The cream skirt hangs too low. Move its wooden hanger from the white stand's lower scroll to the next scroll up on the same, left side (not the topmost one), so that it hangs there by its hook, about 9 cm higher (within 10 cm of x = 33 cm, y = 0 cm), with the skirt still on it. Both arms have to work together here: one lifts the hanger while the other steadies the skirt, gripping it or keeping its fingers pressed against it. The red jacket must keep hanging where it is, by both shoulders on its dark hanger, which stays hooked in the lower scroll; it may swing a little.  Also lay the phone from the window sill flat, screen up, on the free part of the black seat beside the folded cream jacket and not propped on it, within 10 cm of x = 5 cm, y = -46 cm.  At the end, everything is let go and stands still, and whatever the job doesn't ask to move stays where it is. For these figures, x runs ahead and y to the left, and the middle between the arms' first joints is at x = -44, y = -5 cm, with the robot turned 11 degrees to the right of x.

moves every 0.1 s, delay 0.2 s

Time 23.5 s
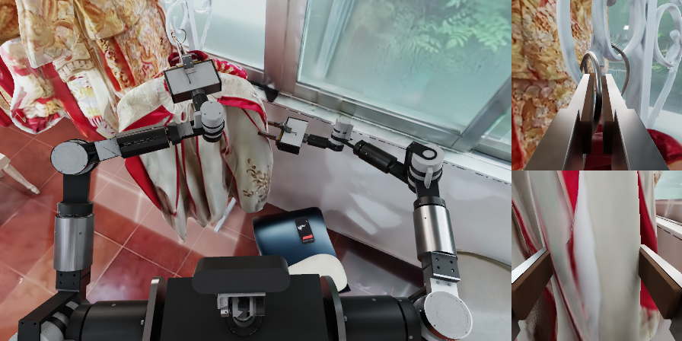C556 R511733458405500532532500595055e633698375 L449638454464476590593500537005e400646356

R507483492 L507483491e509481485
R506481493 L506480493e510478483
R505482494 L504478493
R500500500 L500500500500500500497
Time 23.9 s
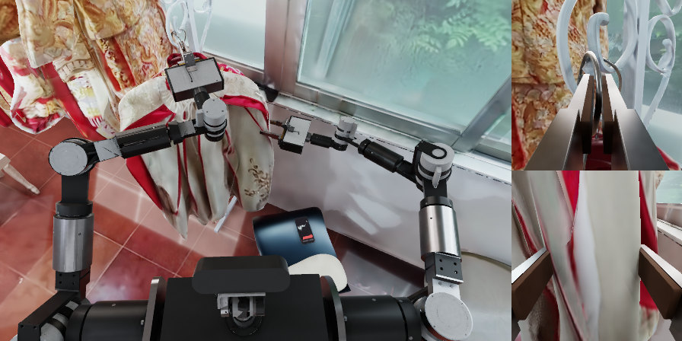C556 R513727455405500532532500595055e637695374 L451636452464477591593500537005e401642353

R500500500 L500500500
R501496498 L500496499
R501497500
hold
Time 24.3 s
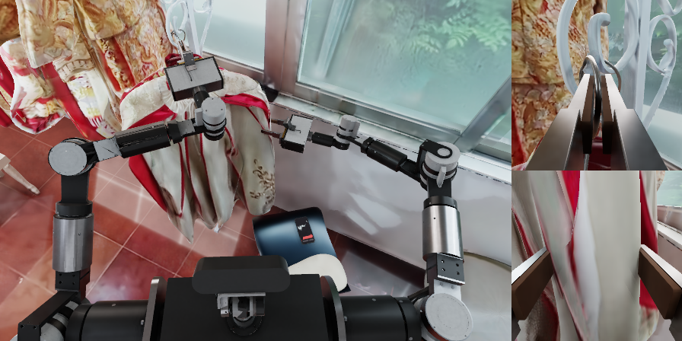C556 R513724454405500532532500595055e638692373 L451635452464478591593500537004e401642353

hold
hold
hold
hold
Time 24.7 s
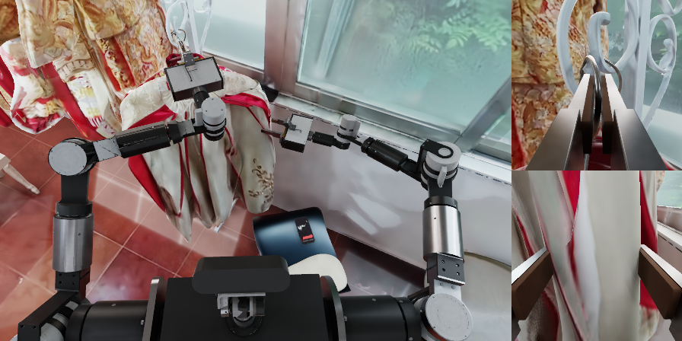C556 R514724454405500532532500595055e639692373 L451635452464478591593500537004e401642353

hold
hold
hold
hold
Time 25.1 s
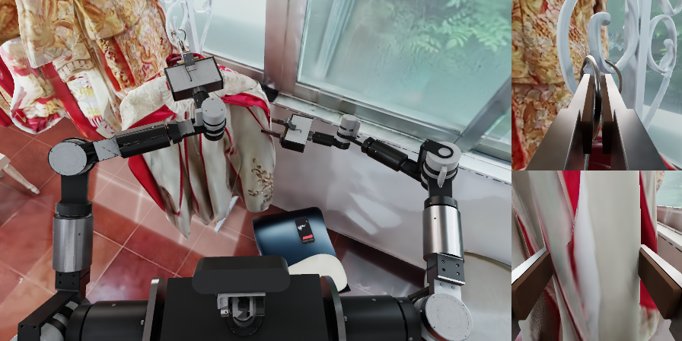C556 R514724454405500532532500595055e639692373 L451635452464478591593500537004e401642353

hold
hold
hold
hold
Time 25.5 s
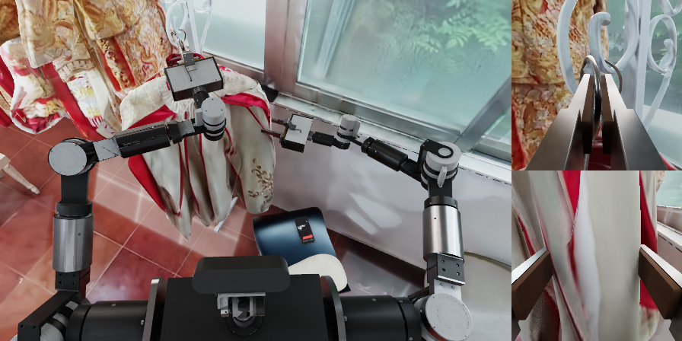C556 R514724454405500532532500595055e639692373 L451635452464477591593500537004e401642353

hold
hold
hold
hold
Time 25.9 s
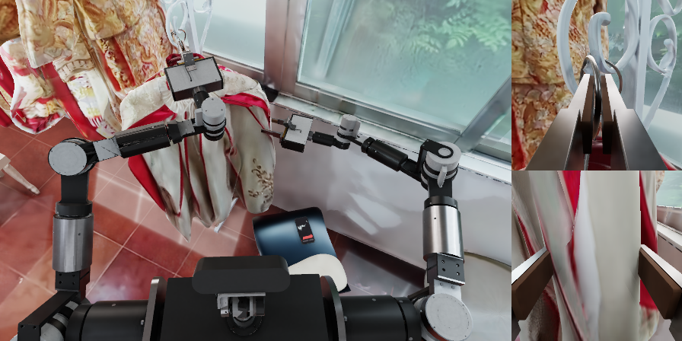C556 R514724454405500532532500595055e639692373 L451635452464477591593500537004e401642353

hold
hold
hold
hold
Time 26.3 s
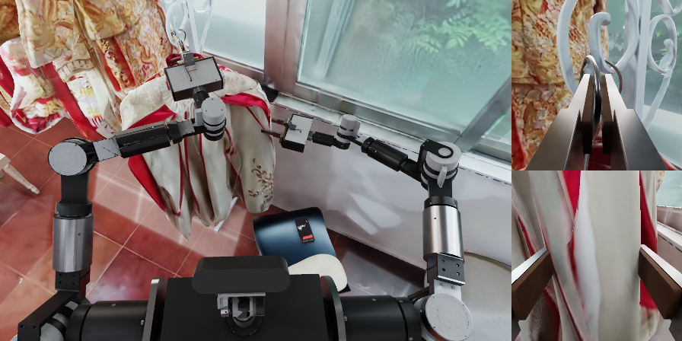C556 R514724454405500532532500595055e639692373 L451635452464477591593500537004e401642353

hold
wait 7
R499501499 L499500499501499501497
R499501498
R498500498 L499501499502500501497
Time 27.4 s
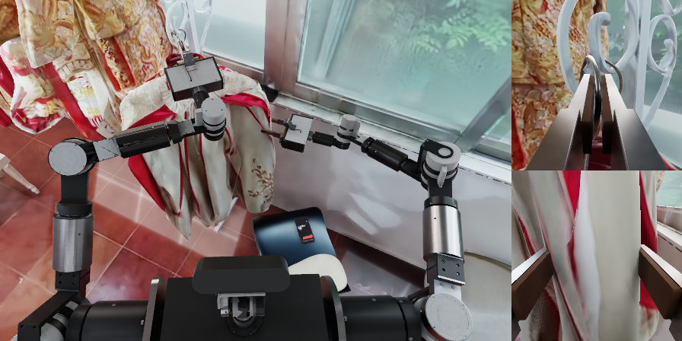C556 R514724454405500532532500595055e639692373 L451635452464477590593500537004e401642353

R498500498 L499501498503500501497e504490492
R499500498 Le506488490
L499496498502500501497
R499500499 L499498498503500501497
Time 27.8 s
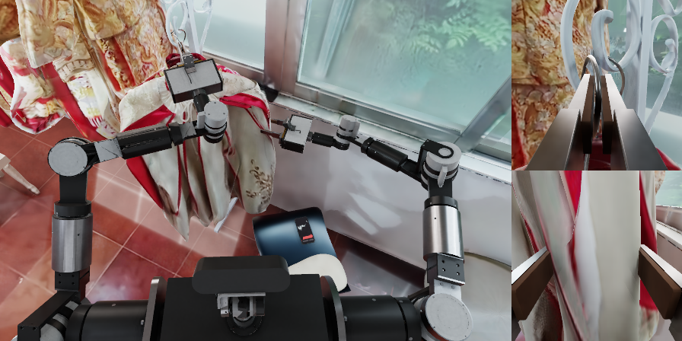C556 R513724453405500532532501595055e639692373 L451636451464475590593500537004e402641352

L499498498504499502497
R499500499 L499498498503499502497e506493493
Le506491492
R499500499 L499496499502500501497
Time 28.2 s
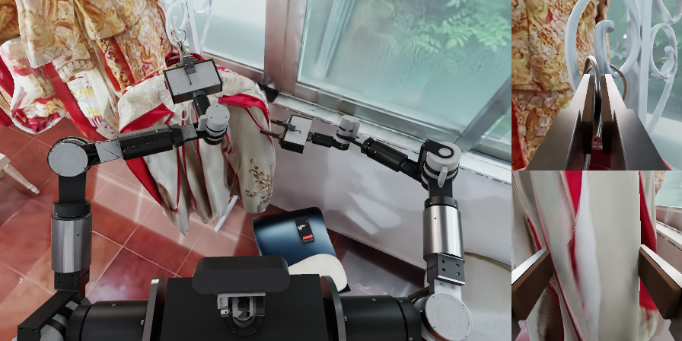C556 R513724453405500532532500595055e639692373 L450635451464471589593501538004e403639351

R499499499 L500497499
L500497499502500500497
L500497499e506495494
L500498499502499501497e507493493
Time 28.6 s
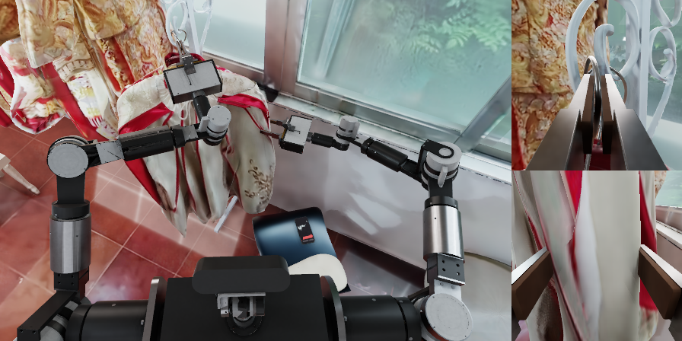C556 R513724453405500532532500595055e639692373 L450634450465469588593501537004e404637349

R500499500 L500496498
L500497499
R500499500 L500497499502500500497
L500497499
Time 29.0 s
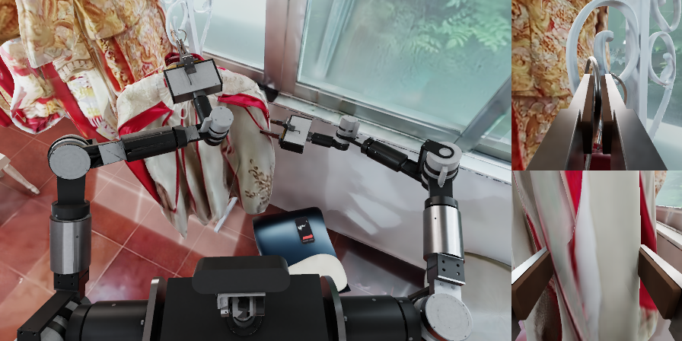C556 R513724453405500532532500595055e639692373 L451633450465467587593501538004e406636347

R500499500 L500498499502500501497
L500498499e505495495
R500499499 L500497499e505494494
R501499499 L500496498
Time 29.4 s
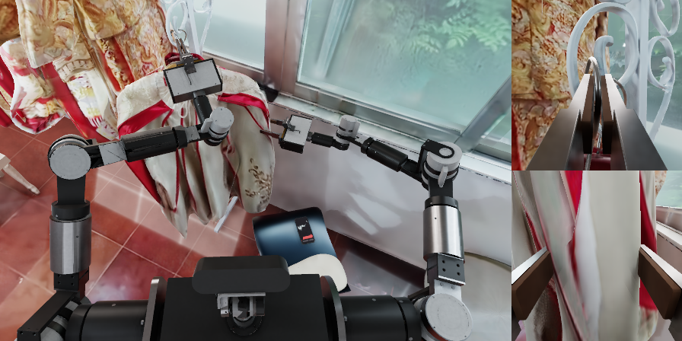C556 R513724453405500532532500595055e639692373 L451632450465465587593501538004e406635347

R500500500 L500500500
R500500500 L500500500
hold
hold
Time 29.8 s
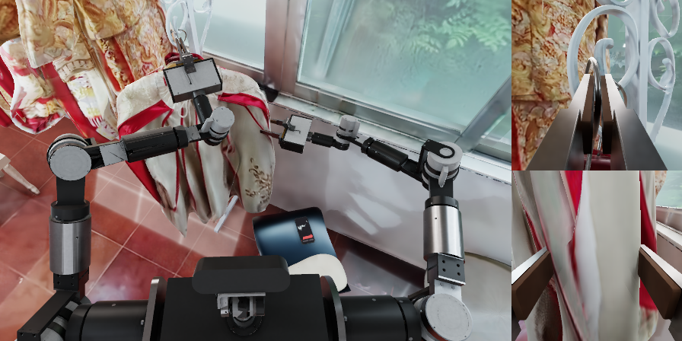C556 R513723453405500532532500595055e639691373 L451632450465465587593501538004e407634346

hold
hold
hold
hold
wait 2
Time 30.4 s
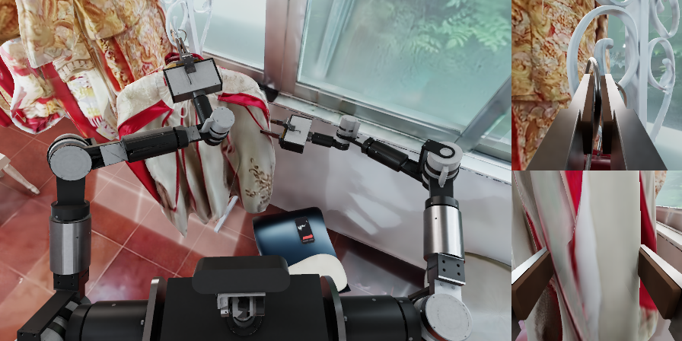C556 R513723453405500532532500595055e639691373 L451632450465464587593501538004e408634346

hold
R499500500 L499499500
R498500500 L498499500501498500497
R498500501 L498499500501497500497
R498500501 L498500501501498501497
R497500500 L498500501502498501497
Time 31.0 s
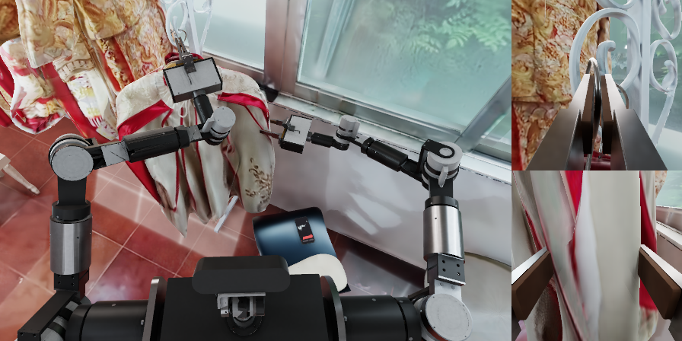C556 R512723453405500532532500595055e639691373 L450631450463464586592500539004e408634346

L498500500
R499500501 L499499500
R500499501 L500498501500499500497
R500499501 L500497501
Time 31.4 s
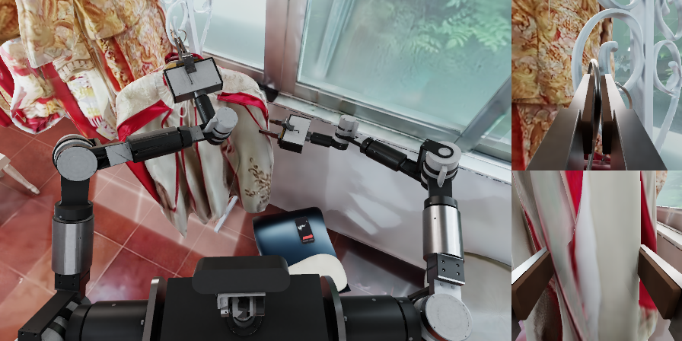C556 R511723453405500532532500595055e638691373 L450631450462462584591501541004e410635346

R500499501 L499498500501499500497
R500499501 L499498500501498501497
R500499501 L500498501
R500499501 L500498501501499500497
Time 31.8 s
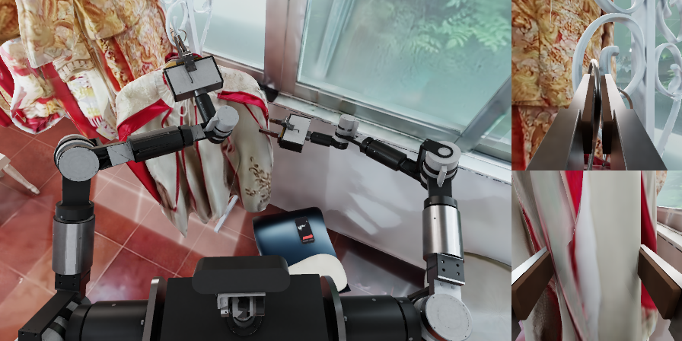C556 R511723453405500532532500595055e638691373 L450630450461461583590501543004e411635346

R500499501 L499498501
R499499501 L500498501501499500497
R500499501 L500498500
R501499500 L500499500
